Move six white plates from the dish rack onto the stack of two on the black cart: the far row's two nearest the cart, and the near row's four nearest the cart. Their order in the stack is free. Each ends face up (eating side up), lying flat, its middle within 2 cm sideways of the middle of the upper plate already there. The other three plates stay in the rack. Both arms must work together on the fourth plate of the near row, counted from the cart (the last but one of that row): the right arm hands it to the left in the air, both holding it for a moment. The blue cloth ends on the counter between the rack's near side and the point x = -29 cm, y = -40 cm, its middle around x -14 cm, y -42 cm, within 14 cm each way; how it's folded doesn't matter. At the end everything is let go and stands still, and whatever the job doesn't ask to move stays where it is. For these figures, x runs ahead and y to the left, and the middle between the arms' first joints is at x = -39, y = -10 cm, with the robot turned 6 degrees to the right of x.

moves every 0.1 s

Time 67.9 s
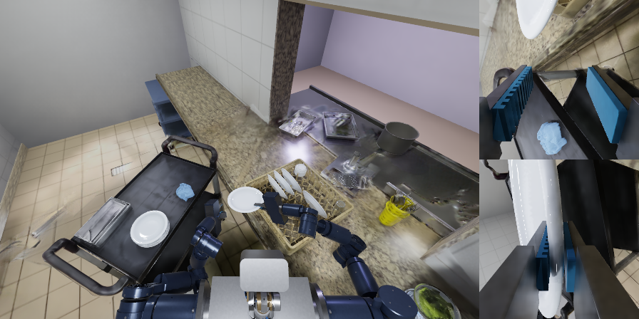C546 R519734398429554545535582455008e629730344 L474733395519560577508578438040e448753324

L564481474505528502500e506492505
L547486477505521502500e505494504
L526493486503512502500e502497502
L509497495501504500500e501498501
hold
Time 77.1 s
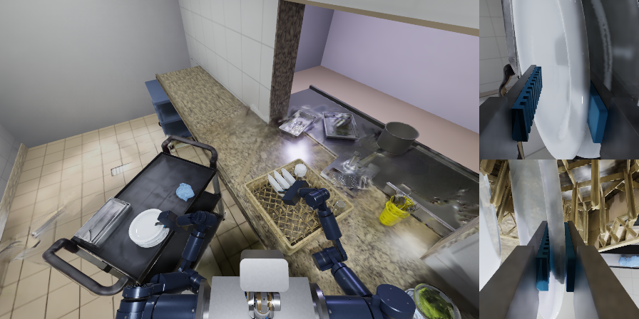C546 R560756437447566554436510424008e611743338 L381761383414550511549587493026e433760320

R500500500500500500493
R498495498 L500500500499500497500
R496489497501499501493 L501500500499500494500
R495486498 L502500500500500494500
R495487497 L502500500500500494500
R495487497 L502500500499500494500
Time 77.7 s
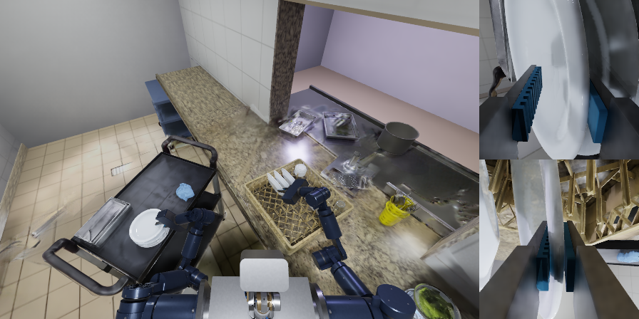C546 R558751436446565554436510424008e611742339 L382761384419558511557582492026e434758322

R496487497502499501493 L502499500499500494500
R497490498 L501499500500500496500
R497491498 L506497500500500497500
R496488498 L511495499
R495487497501499501493 L513495498500500498500
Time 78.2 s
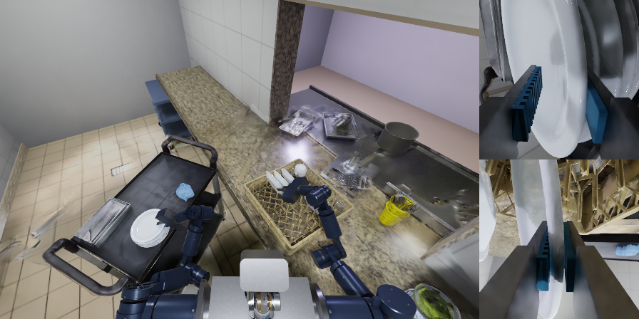C546 R556745434445564554436510424008e610740340 L385760383423563511563577492026e436756325

R495487497 L513495498499500497500
R495488497502500500493 L512495499
R496488498 L511495499500500498500e512494501
R497490498 L510496499500500497500e512494501
R498494499 L506498499
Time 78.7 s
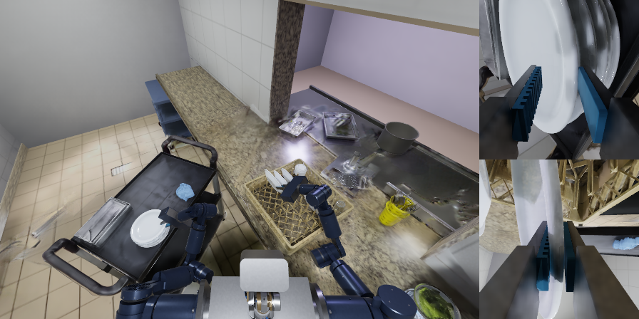C546 R554740433444562555436511424008e609739341 L391757383426567510566575491026e441753326

R498492499501499501493 L504495499500500500514
R496488498 L505492499500500500514
R495486497501499501493 L506490499
R495486497 L506490499
R496487497502499500493 L506491500
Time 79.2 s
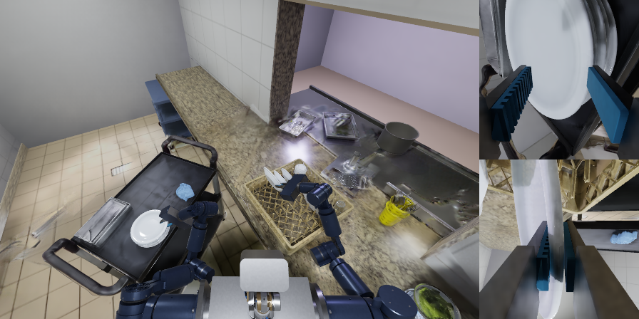C546 R552734432443561555437511423008e608737342 L393753382426567510566574491040e443751328

R496487497 L506491500
R497491498 L504493499
R499496500 L502498499
L500500500
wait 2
R498497500503498499493e501501499
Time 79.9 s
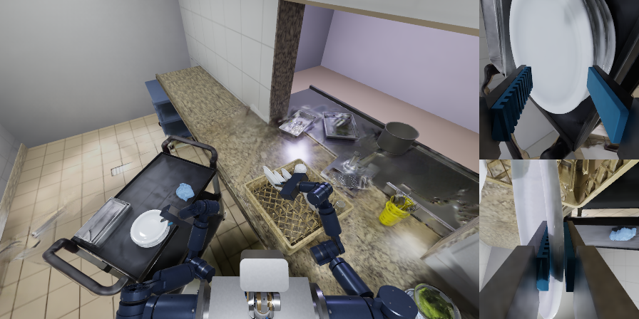C546 R551730431443560556438513423008e608735343 L395751382426567510566574491040e444749329

R492490498509493495493e505500500
R484484495517488490493e510498501
R477481490523482485493e514498501
R468485483526477482493e516496502
R461490475528474480493e517496501
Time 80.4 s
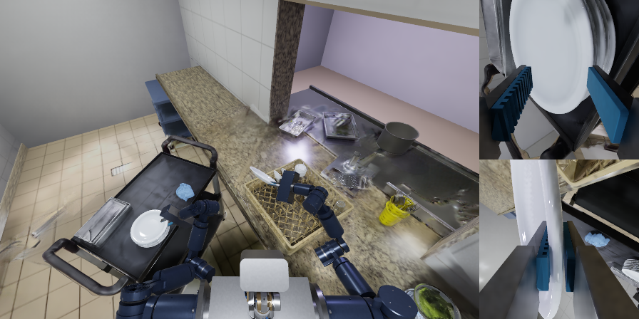C546 R538722425438552558474557422008e614734344 L395751382426567510566574491040e444749329

R458501467527473479493e517497501
R458512461525472480493e517497500
R463520459521473482493e516498500
R469524461516477485493e512498500
R478522469512483489493e510499499
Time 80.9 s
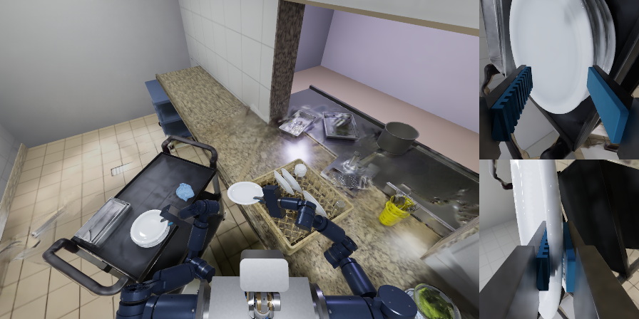C546 R517730404429553546531583453008e621732344 L395751382426567510566574491040e444749329

R488515481507490494493e506500499
R496506493502496498493e503500500
hold
hold
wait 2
L504499504500503499500e500500500
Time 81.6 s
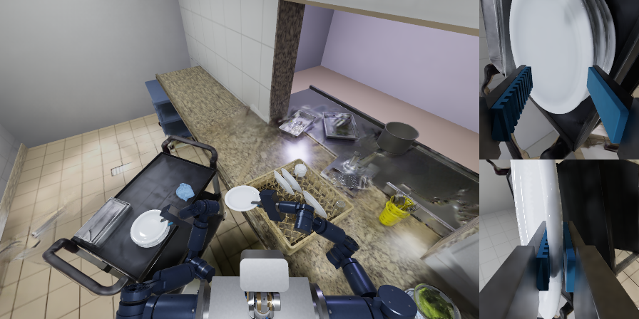C546 R515733400428554544536583458008e622732344 L395751382427567511566574491040e444749329

L516498515502512497500e501501499
L533495528503522495500e502501499
L551491536504532493500e504500499
L570485539506541493500e505501498
L590480535507548494500e505501498
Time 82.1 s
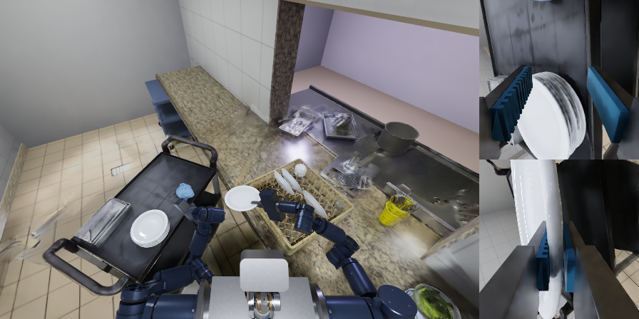C546 R515733400428554544536583458008e622732344 L423745399453571552559569459040e445749329

L604475523507553497500e506500498
L612471506508554499500e507500497
L612470488509553500500e508500497
L602472473510549501500e507501496
L584477465509541501500e506501496
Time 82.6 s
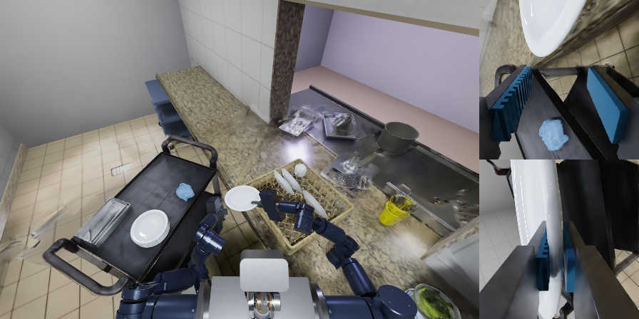C546 R515733400428554544536583458008e622732344 L479730394521560577504578438040e449749327

L560483466507531501500e504501497
L535490477505519501500e502500498
L513496491502507501500e501500499
L502499499
hold
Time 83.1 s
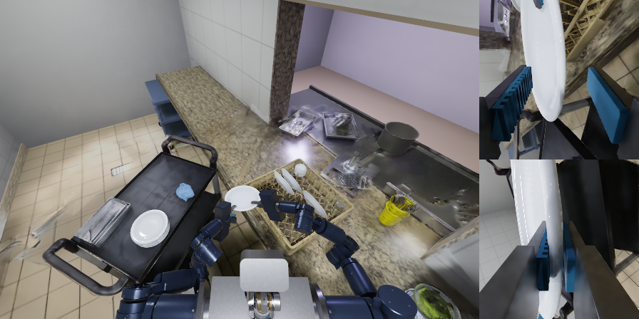C546 R515733400428554544536583458008e622732344 L492726386538556573489582443040e450749327

hold
hold
L502504504500499500491
L504507509500499500491
L505508510
Re489511495 L505508510
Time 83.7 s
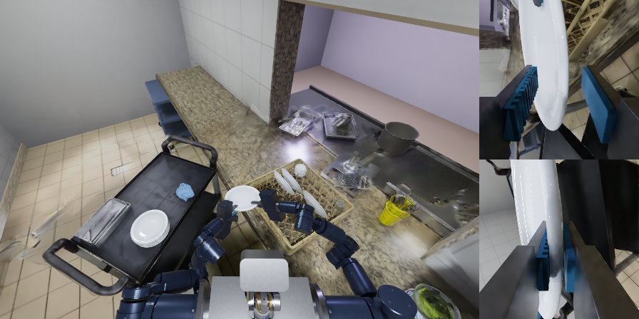C546 R516733401428554544536583458008e622732343 L494728390538556574489582444032e449751326

Re486513494 L505508511499499500500e489501505
L505507510e488500507
L504506509
L503506508
Re486511494 L503505506
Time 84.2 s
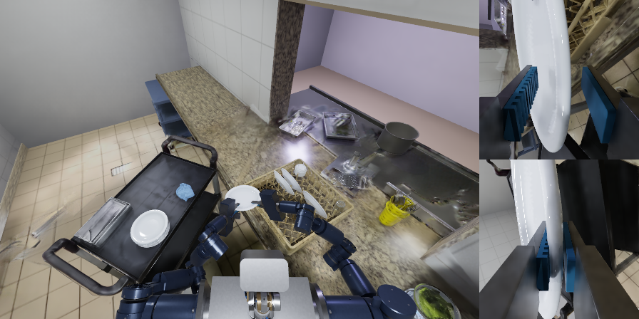C546 R516732401428554544536583458008e620735342 L496732395537557574489581443032e445752327

Re488510495 L502502503500499500468
L500500501500499500468
L500500500500500500486
L500500500500500500493
L500500500500500500493
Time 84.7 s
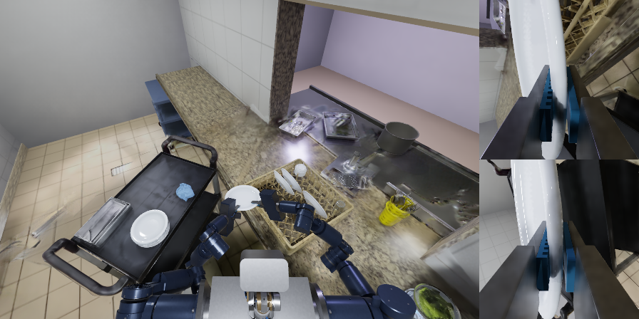C546 R515732400428554544536583458008e617737341 L497733395537557574490581442008e445752327

L500500500500500500493
R501500500500500500533
R500500500500500500533
R500500500500500500519
hold
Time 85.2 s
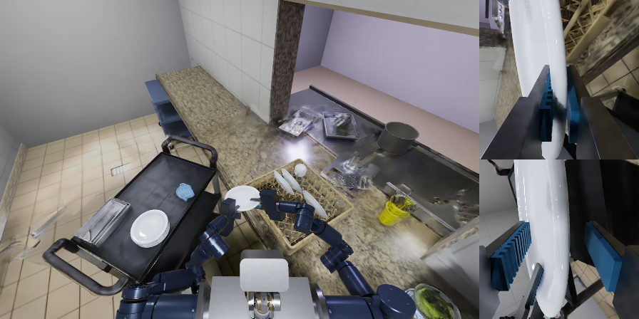C546 R515732401428553544536583458040e617737341 L496733395536557573489581442008e445752327

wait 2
R504497497 L498497496
R508494495 L496493491
R510492495 L495492490e498494507
R510492494e497504498 L495492490e498494508
R510492494e495506497 L495492490
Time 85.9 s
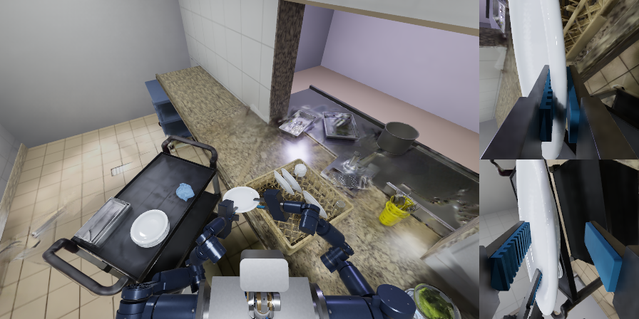C546 R520728398428553544536584458040e618738341 L494730390536558573489581442008e445750329

R510493494 L495492490
R507494496 L496494493
R502497499 L499498497
R500499499e496502499
Re496502499
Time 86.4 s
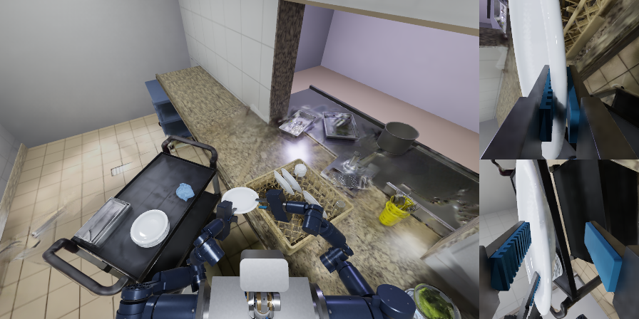C546 R522727397428553544536584458040e618738340 L493728388536557573489581442008e446749330

hold
hold
hold
L492503505499497500493e499500500
L472511517497487500493e495502500
L444520528495474501493e490504501
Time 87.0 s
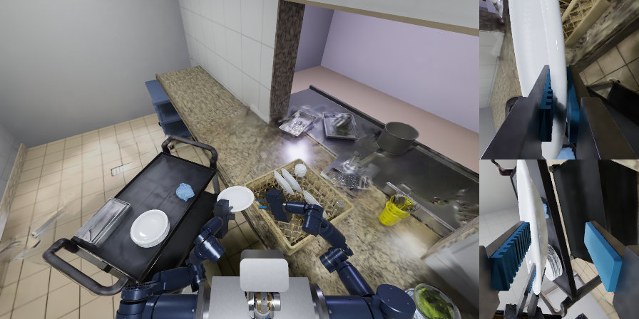C546 R522727396428553544536583458040e617738340 L484731393525560576498579439008e444750330

L417527532494464502493e485506501
L396530526494456503493e482508500
L381530514495451505493e479508499
L375525497497448507493e477509498
L380518479499449508493e478508497
